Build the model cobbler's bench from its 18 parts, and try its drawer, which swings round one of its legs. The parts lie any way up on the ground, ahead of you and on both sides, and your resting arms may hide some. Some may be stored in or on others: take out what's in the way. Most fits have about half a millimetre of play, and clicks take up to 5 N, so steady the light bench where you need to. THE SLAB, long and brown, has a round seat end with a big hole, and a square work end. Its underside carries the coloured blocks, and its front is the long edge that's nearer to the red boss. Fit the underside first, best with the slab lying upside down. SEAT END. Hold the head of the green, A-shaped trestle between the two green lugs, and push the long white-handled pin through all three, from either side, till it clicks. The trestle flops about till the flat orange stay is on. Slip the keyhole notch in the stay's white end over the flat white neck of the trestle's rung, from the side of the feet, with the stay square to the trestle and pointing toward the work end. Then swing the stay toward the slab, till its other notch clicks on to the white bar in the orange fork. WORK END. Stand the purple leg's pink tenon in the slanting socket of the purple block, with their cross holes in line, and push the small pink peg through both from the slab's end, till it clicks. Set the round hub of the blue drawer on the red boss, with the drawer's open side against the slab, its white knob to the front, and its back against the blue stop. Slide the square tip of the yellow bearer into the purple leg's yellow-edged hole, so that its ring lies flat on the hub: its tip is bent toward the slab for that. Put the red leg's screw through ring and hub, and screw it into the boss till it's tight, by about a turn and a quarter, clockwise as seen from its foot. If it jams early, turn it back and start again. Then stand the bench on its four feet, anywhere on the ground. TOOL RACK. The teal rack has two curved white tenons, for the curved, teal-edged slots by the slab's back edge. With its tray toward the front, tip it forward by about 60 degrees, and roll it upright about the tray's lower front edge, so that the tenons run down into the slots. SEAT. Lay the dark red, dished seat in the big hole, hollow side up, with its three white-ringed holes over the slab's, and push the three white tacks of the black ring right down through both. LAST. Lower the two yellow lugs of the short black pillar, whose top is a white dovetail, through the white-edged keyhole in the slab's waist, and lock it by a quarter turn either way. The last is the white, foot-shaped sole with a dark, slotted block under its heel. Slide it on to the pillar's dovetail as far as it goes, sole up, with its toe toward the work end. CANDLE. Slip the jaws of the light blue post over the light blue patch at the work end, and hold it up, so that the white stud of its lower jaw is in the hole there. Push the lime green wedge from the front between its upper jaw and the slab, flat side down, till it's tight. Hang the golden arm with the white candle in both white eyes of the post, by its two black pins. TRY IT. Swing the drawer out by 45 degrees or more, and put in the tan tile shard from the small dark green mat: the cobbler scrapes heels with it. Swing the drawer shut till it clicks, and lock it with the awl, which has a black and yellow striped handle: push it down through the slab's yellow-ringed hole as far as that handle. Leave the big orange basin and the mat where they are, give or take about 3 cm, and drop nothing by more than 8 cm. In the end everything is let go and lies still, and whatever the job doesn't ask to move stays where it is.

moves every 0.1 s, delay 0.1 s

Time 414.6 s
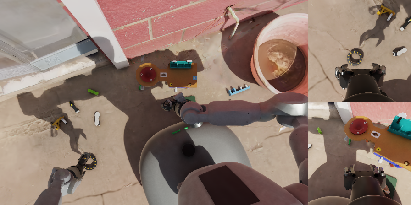C587 R519765267471592526585512552066e627671248 L408765181499600500528500596096e414607143

L494502489
L495502490
L495501491499499500500
R500500501 L496501491499498500500
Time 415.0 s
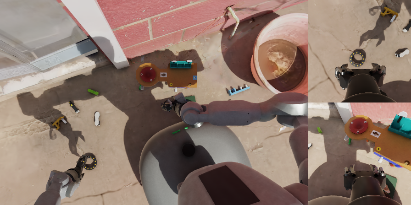C587 R519765267471592525585512552066e627671249 L406765178499600501526500597096e414606143

L495501491
Re501496505 L497501493
Re501496505 L498501496
L500501498
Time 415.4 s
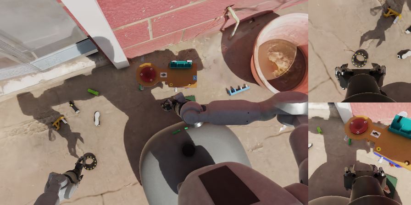C587 R519765267471592525585512552066e627670249 L405766176499600500525500597096e414606143

L501501498
L502501498
L502501498
hold
hold
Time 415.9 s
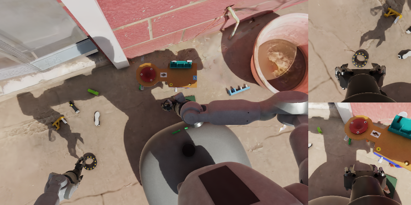C587 R519765267471592525585512552066e627670250 L405766175499600500525500597096e414607143

hold
L500515500
L500530501
L499523499
L496519498
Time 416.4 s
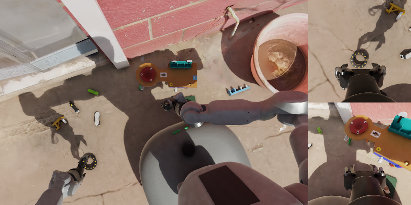C587 R519765267471592525585512552066e627670250 L406773176500600500525500597096e413612146

L495523499
L499524499
L496518498
L495512498
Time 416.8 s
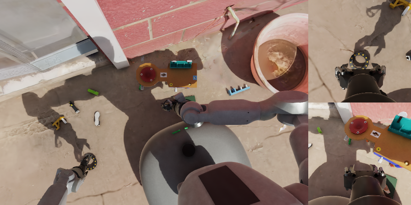C587 R519765267471592525585512552066e627670250 L405782176500600500525500597096e414619150

L497509499
L498505499500500500460
L499502499500500500460
L498500499500500500460
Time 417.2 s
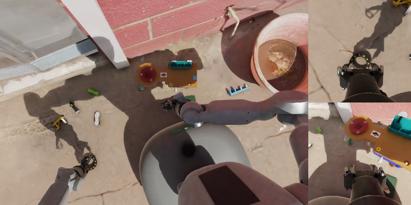C587 R519765267471592525585512552066e627670250 L405784176499600500525500597085e414622151

L499500500500500500460
L499500500500500500460
L499500499500500500460
L499495500
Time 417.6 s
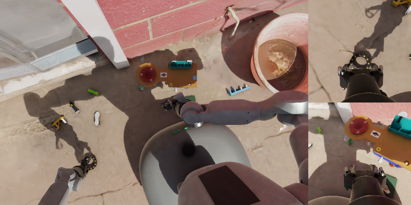C587 R519765267471592525585512552066e627670250 L405784176500600500525500597083e414622151

L499491500
L499479500
L499471502
L499467504
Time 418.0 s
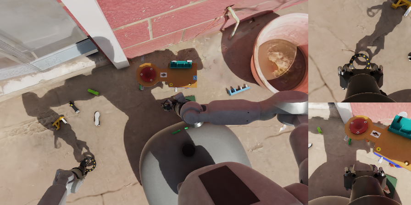C587 R519765267471592525585512552066e627670250 L405779174500600499525501597083e414617149

L502468506
L502481506
L502493505
L501498503
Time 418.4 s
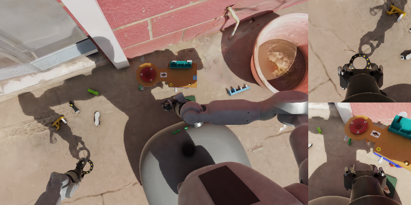C587 R519765267471592525585512552066e627670250 L405770174500600500524500597083e414609144

L499499503
L498499503
L499499503
L499499502
